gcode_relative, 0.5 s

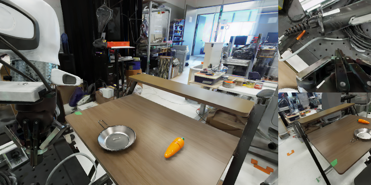R 249 -4 96, -23 -25 -94, -73 68 0, 3. Camera 276 -330 356, 60 70 -37, 76 -65 1

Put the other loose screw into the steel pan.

G91 G1 X104.6 Y8.1 Z-6.1 A0.2 B0.0 C-28.4 S0.0
